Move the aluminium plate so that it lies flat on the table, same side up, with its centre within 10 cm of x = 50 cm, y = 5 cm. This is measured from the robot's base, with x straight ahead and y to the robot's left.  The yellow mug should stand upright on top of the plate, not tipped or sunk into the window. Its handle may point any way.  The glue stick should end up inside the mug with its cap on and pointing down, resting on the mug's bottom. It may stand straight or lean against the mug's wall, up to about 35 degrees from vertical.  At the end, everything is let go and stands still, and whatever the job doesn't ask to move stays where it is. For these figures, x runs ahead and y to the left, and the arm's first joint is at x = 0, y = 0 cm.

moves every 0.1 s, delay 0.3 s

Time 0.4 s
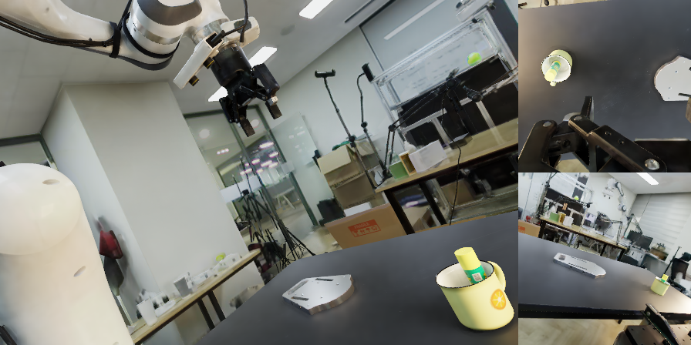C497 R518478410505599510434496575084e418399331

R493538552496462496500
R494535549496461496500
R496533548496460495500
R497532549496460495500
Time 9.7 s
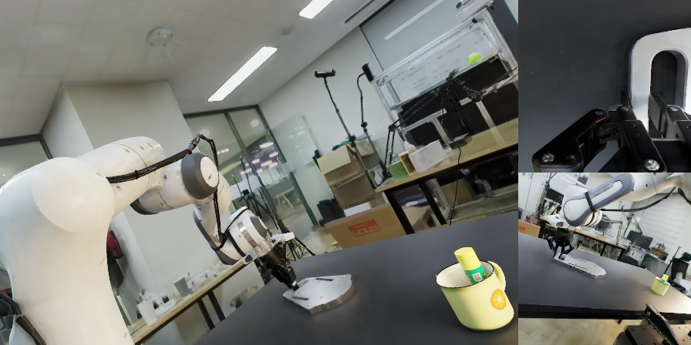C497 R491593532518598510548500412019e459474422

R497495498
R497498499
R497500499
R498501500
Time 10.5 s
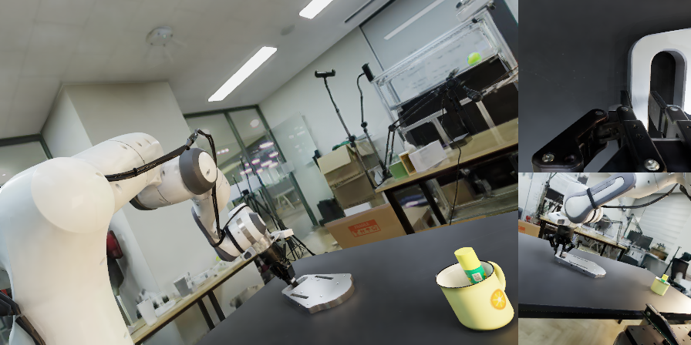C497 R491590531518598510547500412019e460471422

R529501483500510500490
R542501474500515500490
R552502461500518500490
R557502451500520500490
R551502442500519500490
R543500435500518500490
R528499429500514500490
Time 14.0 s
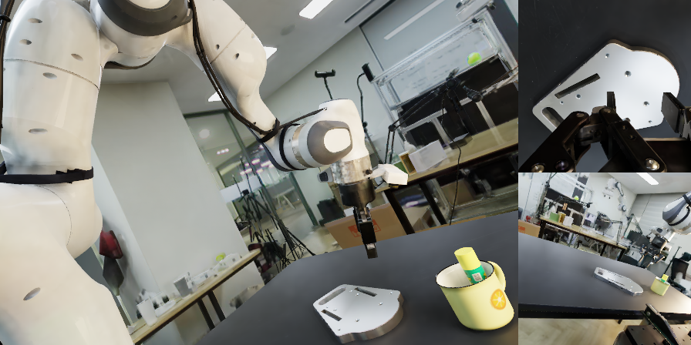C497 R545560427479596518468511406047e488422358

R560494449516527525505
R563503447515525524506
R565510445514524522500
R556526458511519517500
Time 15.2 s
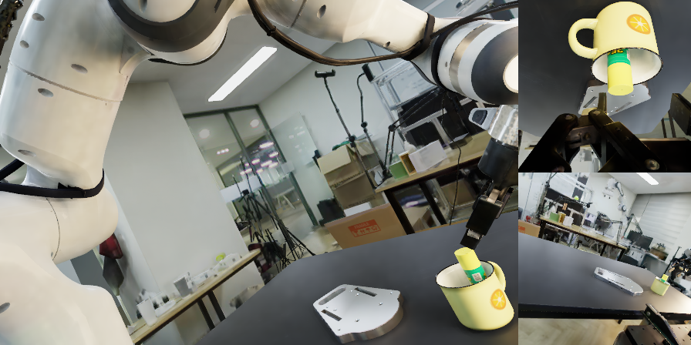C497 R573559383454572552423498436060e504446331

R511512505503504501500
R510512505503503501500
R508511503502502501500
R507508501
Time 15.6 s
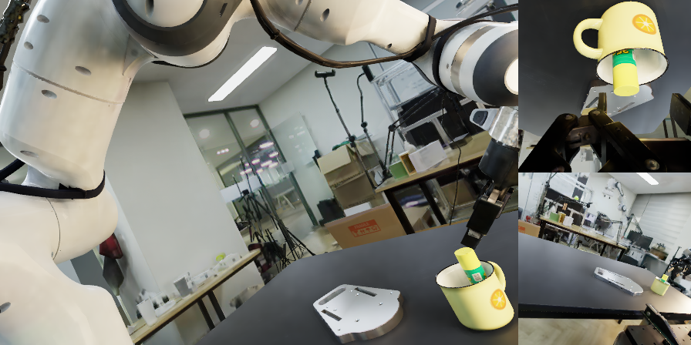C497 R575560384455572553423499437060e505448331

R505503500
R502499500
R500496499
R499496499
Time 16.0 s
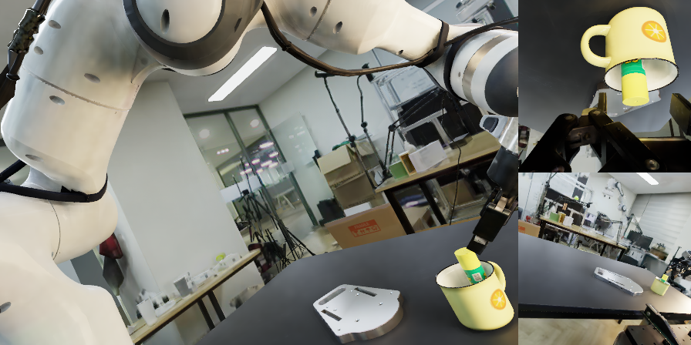C497 R576563385455570556421499438060e506451331

R498498499
R497499498
R497499498
R497499499
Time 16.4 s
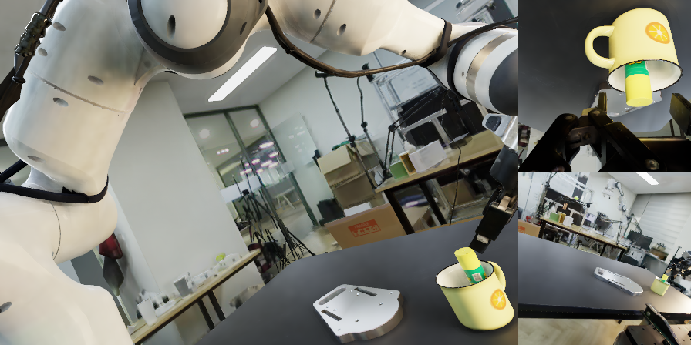C497 R577563385456570556421499438060e507452332

R497499499
R497498499
R497499499
R497499499
R497499500
R498500500
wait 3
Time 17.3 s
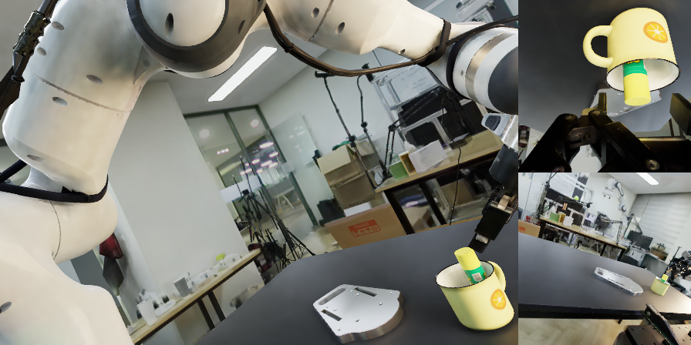C497 R577562385455570555422499438060e507451332

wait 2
R496506504
R490511508500500498500
R488516512499500497500
R486518515499500496500
R488517516500500496500
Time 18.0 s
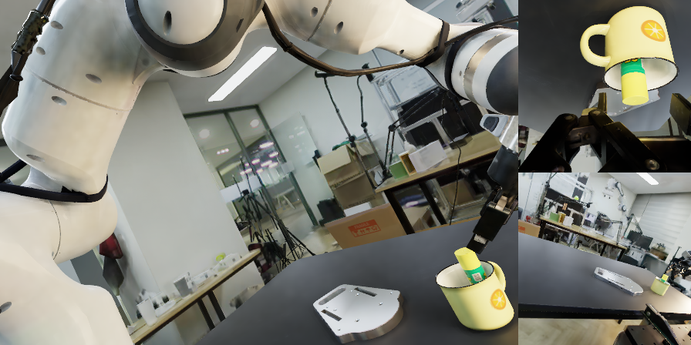C497 R575563385455570555422498438060e506451332

R490514515501500497500
R494508510502500497500
R499504506502500497500
R502500503502500497490
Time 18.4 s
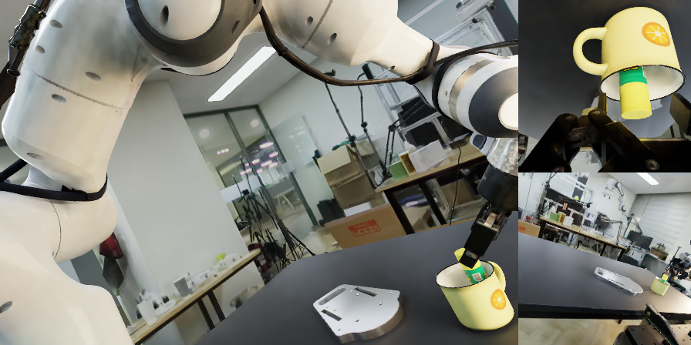C497 R571569389456572554421498438060e506449333

R503498503502500498490
R503498503502499498483
R502499503502499498490
R502500502502500498482
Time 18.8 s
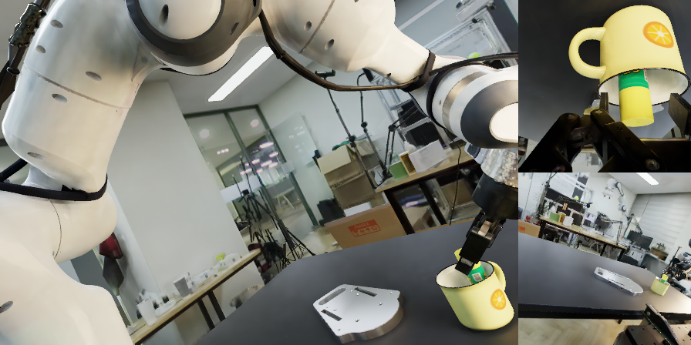C497 R570570390456572554421498439053e506449333

R502500502501500499490
R501500502501500499482
R500499501501500500489
R496490502501500500470
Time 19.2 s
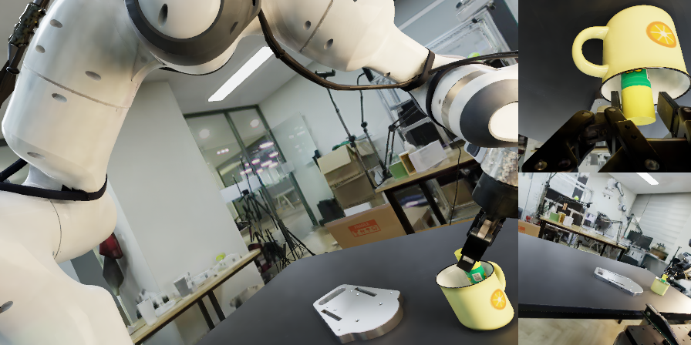C497 R571570390457572554421500438034e506449333

R492480502500500500470
R490467502500500500470
R489456502
R489449501
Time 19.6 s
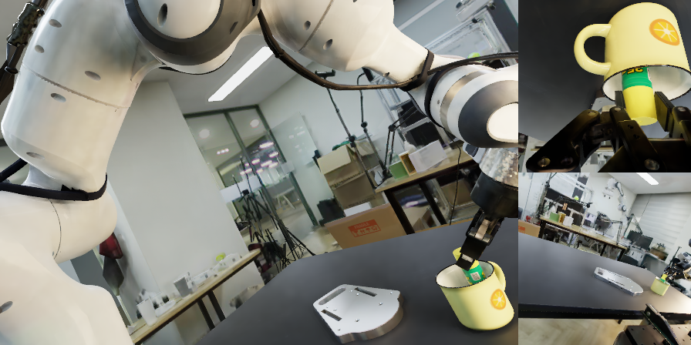C497 R570569391457572555422501438030e505447333

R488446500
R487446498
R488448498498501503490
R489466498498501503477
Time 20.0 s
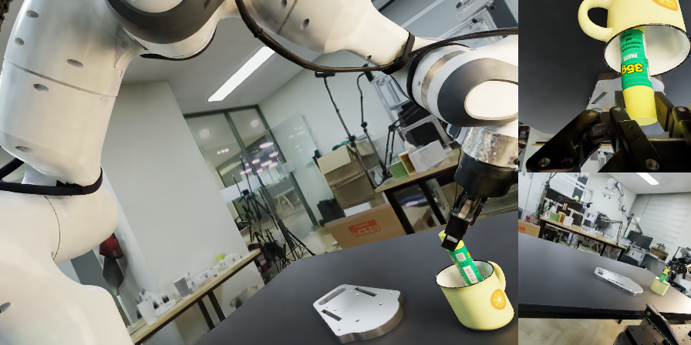C497 R569558392459572556422503438030e502440333

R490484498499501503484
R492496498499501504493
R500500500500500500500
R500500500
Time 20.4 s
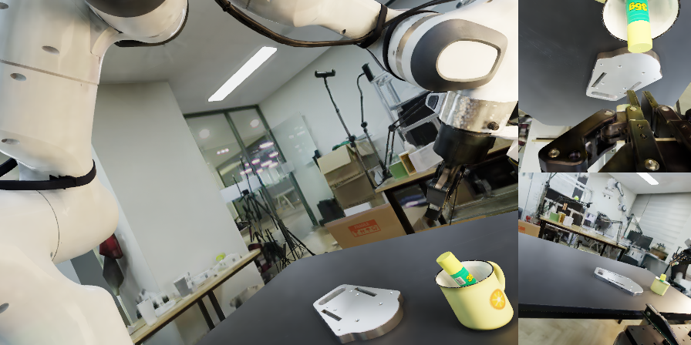C497 R568544392460573555422504438000e496431333

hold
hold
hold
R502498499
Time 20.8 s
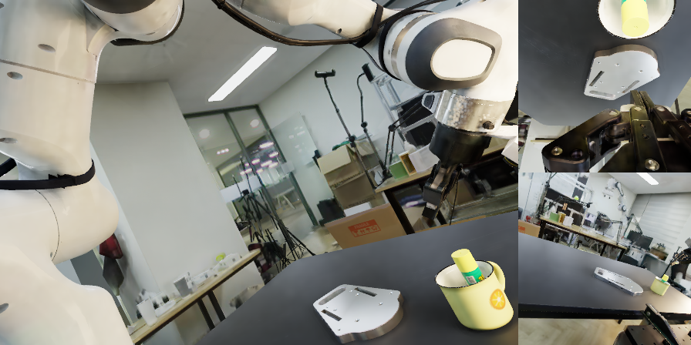C497 R566545392459573555422504437000e496430333

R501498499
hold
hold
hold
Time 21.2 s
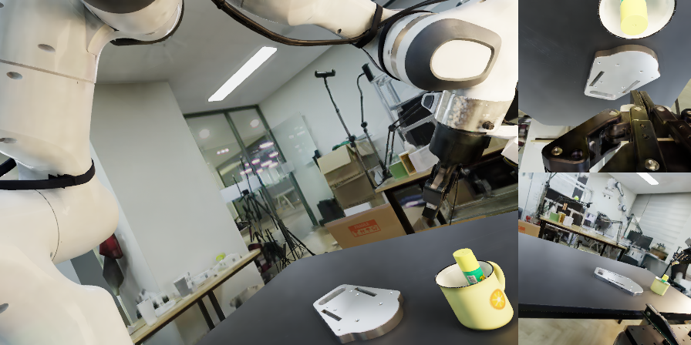C497 R567545392460573555422504438000e496430333

hold
hold
R508511494500496501526
R516522487499493502526
R525537480499486503540
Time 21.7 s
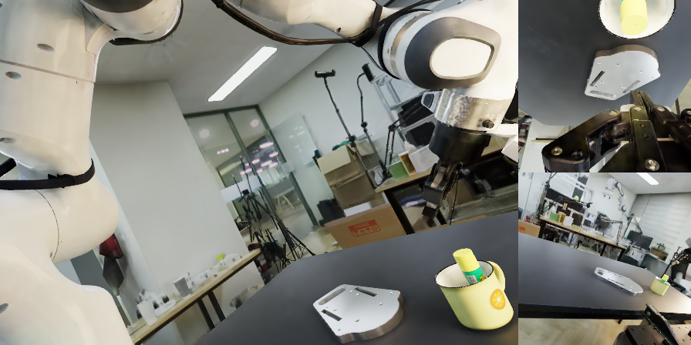C497 R567544392460573555422504438000e496430333

R531550476498481505540
R528552483499484505538
R522550491499488504530
R515537496498492504521
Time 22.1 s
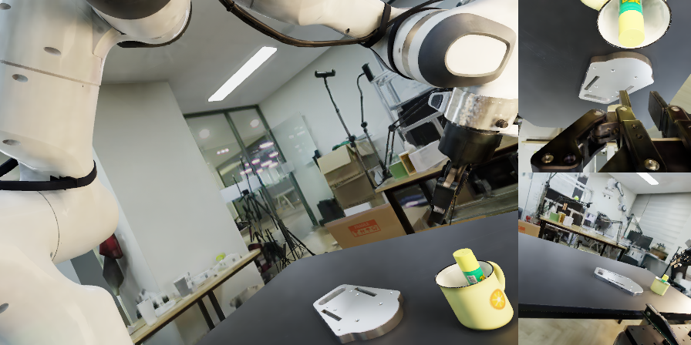C497 R569548388456574552427504432025e498435333

R510522497498494503512
R508511496497496502500
R506506494497496501500
R504505494497497502500
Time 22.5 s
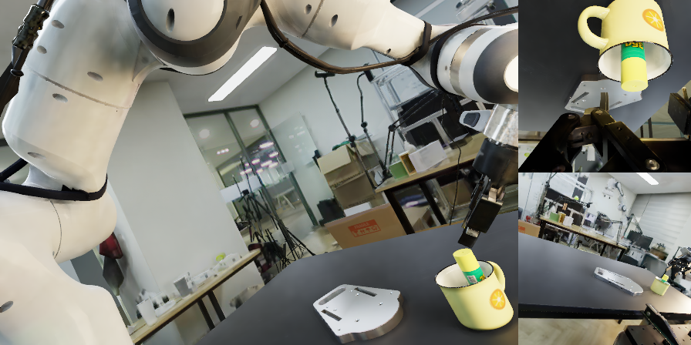C497 R573559386449572548433503425058e506449334

R502507494497497502500
R503507496497498501500
R506505497
R506501498
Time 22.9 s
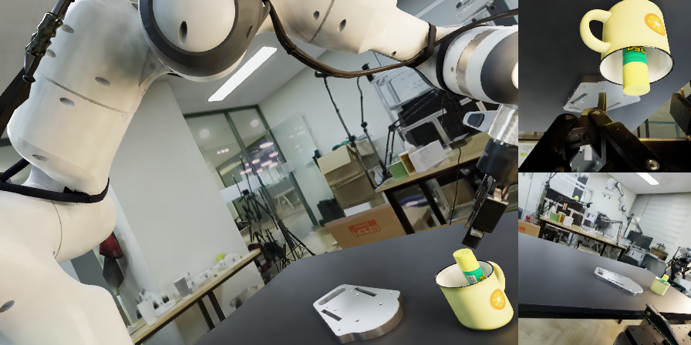C497 R574560386447572546435501424060e507452335

R505498499
R503497499
R501498499
hold
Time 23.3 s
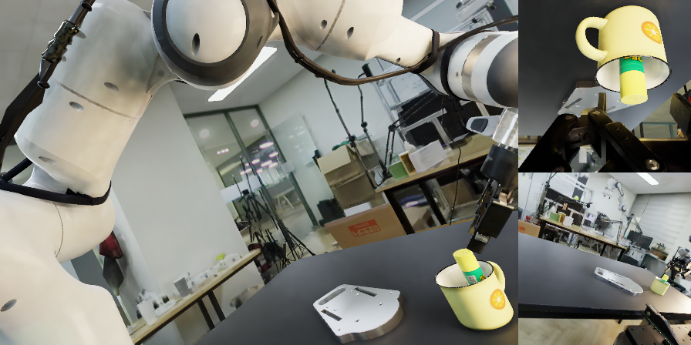C497 R575562385447572544437500423060e508455336

hold
hold
hold
hold
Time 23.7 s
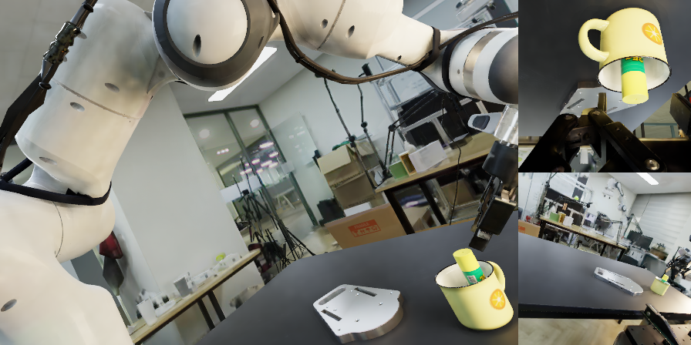C497 R576562385447573544436500423060e508455336

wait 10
R495505503
R490511507
R487516510500500500500
R485519513
R487517513
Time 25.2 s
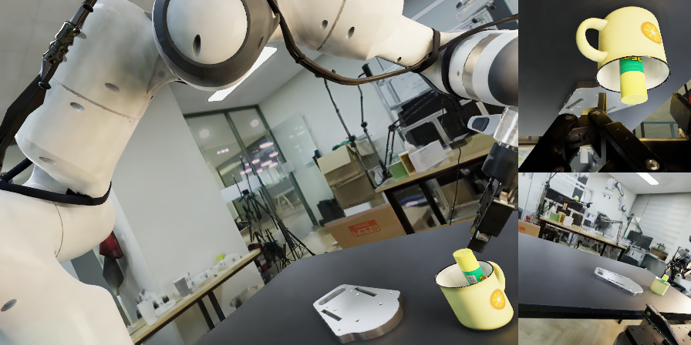C497 R574563386446572544436499423060e508455336

R489515513
R494510510
R498505507
R501501505500500499489
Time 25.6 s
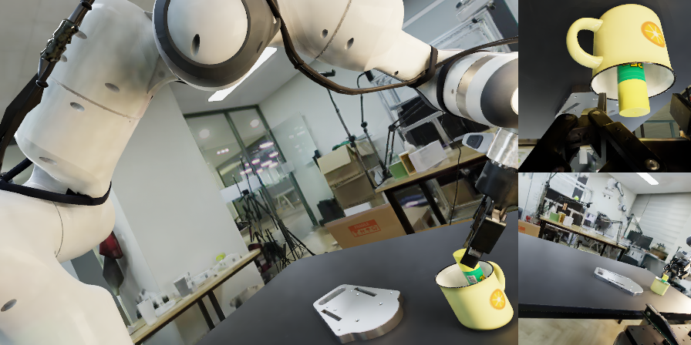C497 R570568388445571544436498423060e508455336

R503499504501500498489
R503499504501500498482
R503499504500500499490
R501499503500500499483
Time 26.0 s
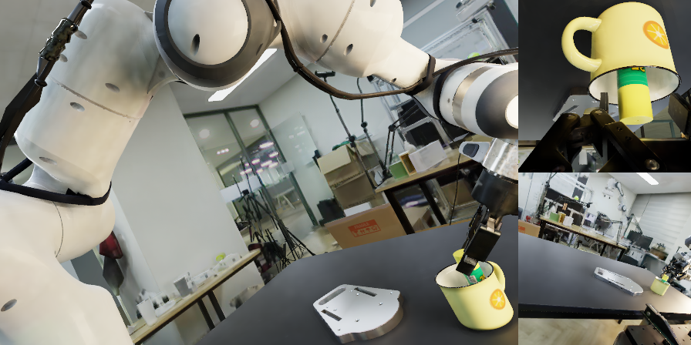C497 R568570389445571544436498423053e508455337

R501499502501500500490
R500500501501500500483
R500500500501500500489
R497490502501500500469
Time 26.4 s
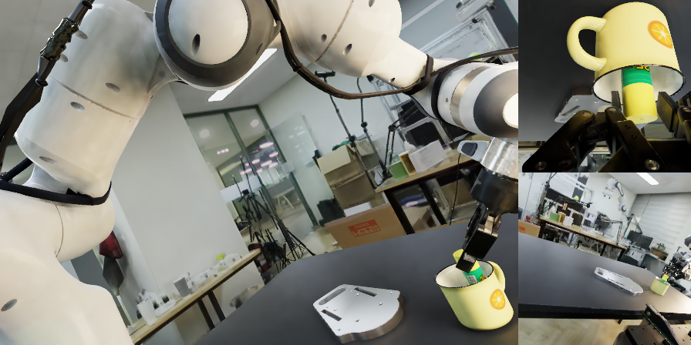C497 R569570390446572544436499423034e508455337

R494481504501500500469
R493466504500500500469
R492455504
R491447503
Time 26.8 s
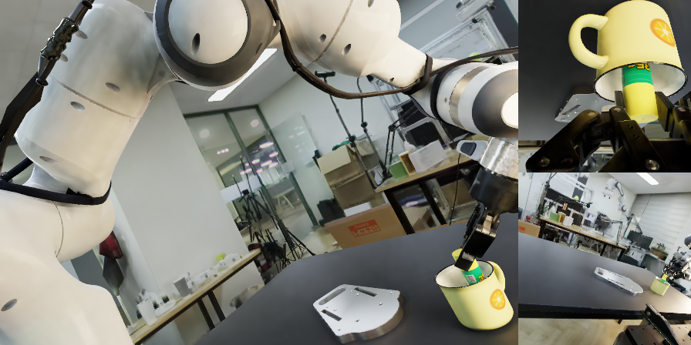C497 R569569391446572544436499423030e508453337

R490444502
R489444500
R489447499500501503490
R490466498500501503490
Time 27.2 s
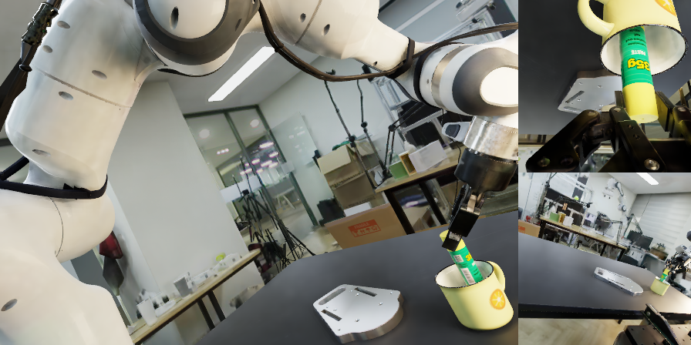C497 R568558393448573544437501423030e505446338

R491484498500501503490
R492495499500501504490
R493499500501501504490
R495499500501502504490
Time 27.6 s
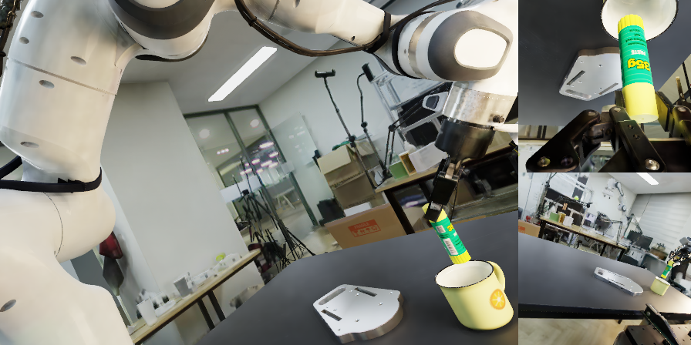C497 R568545393448574543437501422030e501438338

R497498500501502503490
R499497500501502503490
R499497500
R499497500
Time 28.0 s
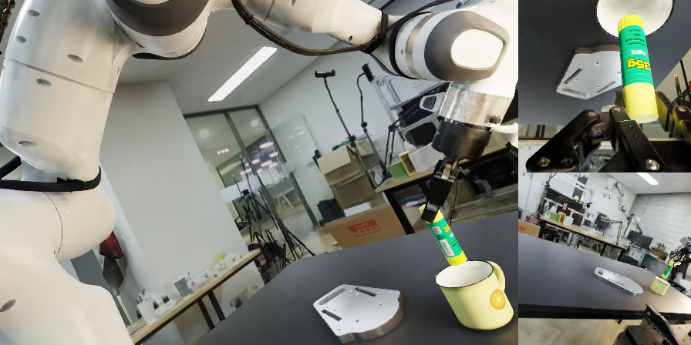C497 R566545393447573543437500422030e501437338

R499497501
hold
hold
R501501501
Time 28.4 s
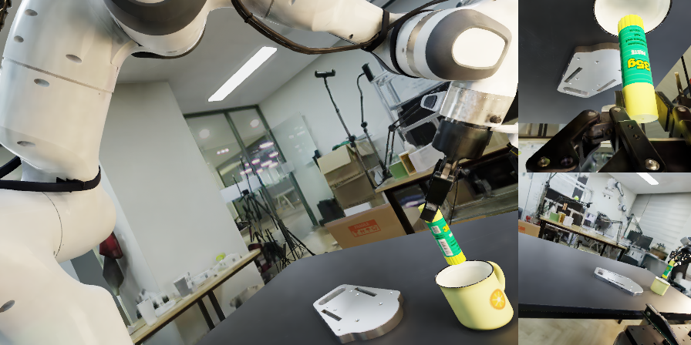C497 R566544392447572544436499423030e500437337

R502501501
R502501500
R503500500
R503500500
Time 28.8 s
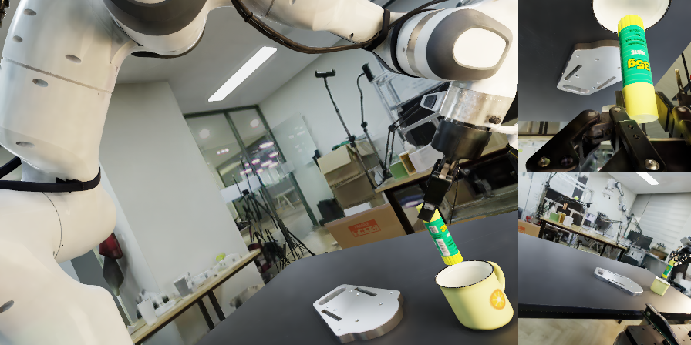C497 R565544393446572544436499423030e501437337

R503499500
hold
hold
hold
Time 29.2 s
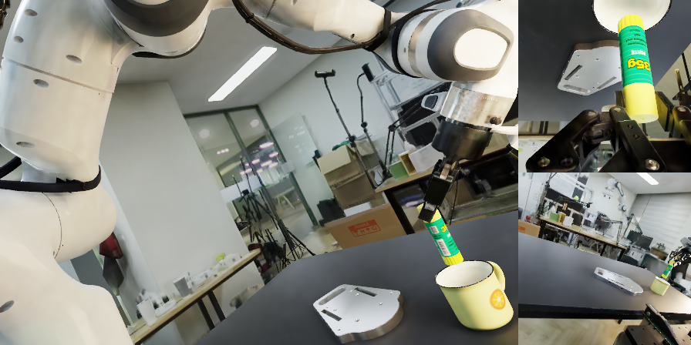C497 R565544393446571545436499423030e501437337

hold
hold
R500490503498500499490
R500480507
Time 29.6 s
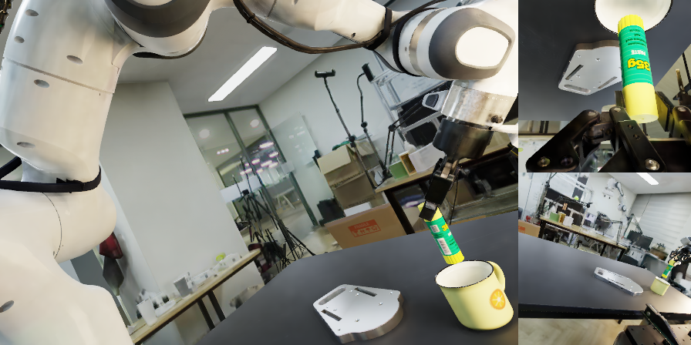C497 R566544393446571545436500423030e501437337

R500475526492500493490
R500474543487501488490
R499486556478502480490
R495501560472503475490
R492515556468503471490
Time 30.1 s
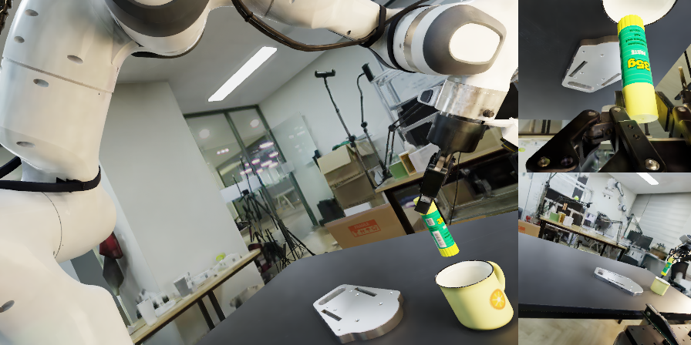C497 R568539399449574544434499425030e499435341

R492524548467504470490
R494531539468504470490
R498534535469504470490
R502537532470504469490
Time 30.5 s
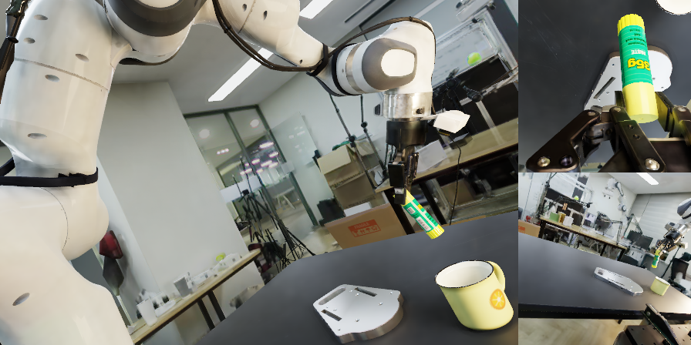C497 R568540419467591525432495427030e494428353

R505539533471504469490
R507544534472504469490
R510548536472504469490
R514552535472503469490
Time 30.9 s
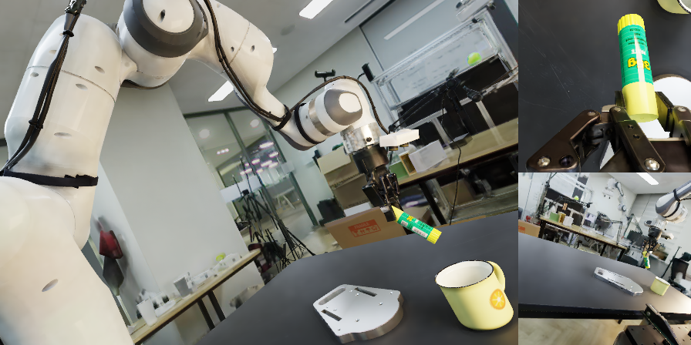C497 R566551433494600492427491433030e489428373

R516555533471503470490
R518560528473503472490
R520564526476502474490
R521560519482501480490
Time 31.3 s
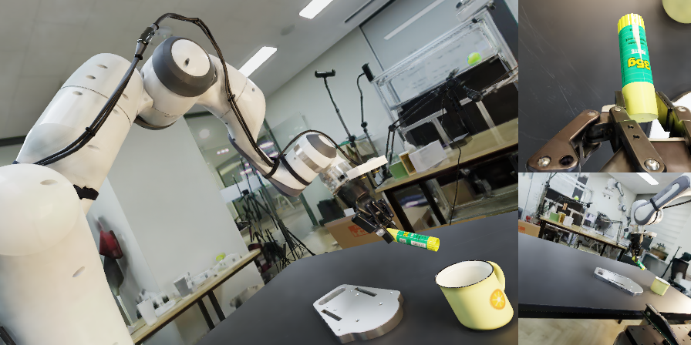C497 R564566444521590463421493439030e483440394

R522554514488499485490
R522540509494499491490
R521528506497498494490
R518512505499498496490
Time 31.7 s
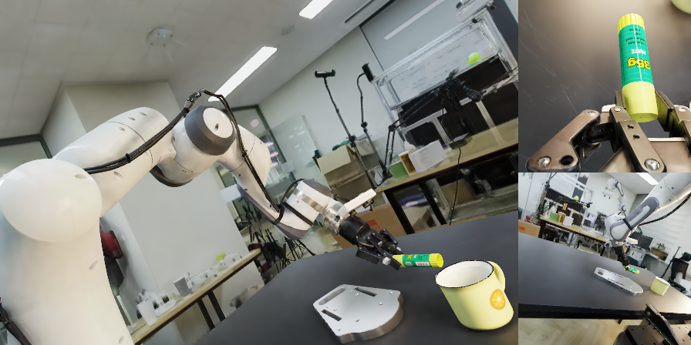C497 R563585450537572442418496443030e479466410

R514502505499498497490
R511502504
R508502502
R506491504500498499530
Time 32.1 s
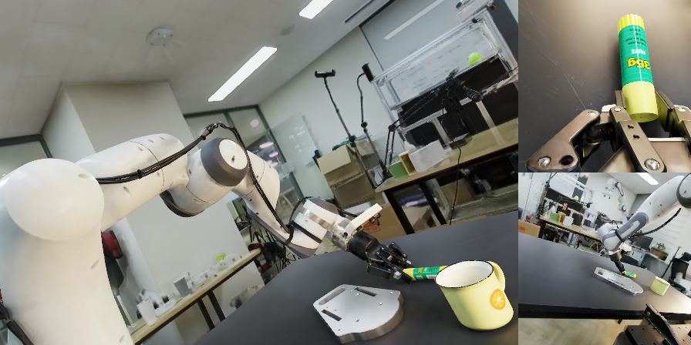C497 R566593451540568439417499444030e478481412

R503480505500498500530
R499466493502498502530
R495453478505498504522
R490449456511497509513
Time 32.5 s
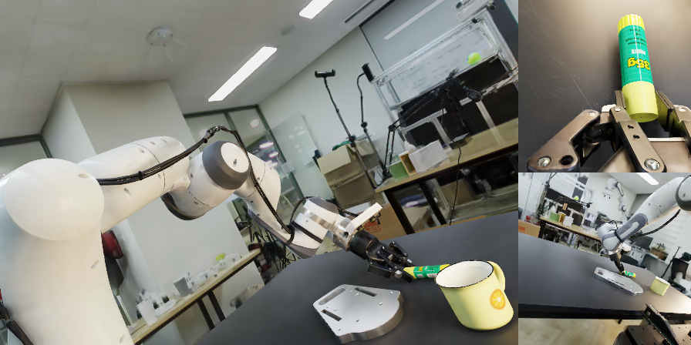C497 R567593452541568439417500444034e478481412

R488458454511498510500
R479459433516498514500
R468465419520498519494
R462465410525497522494
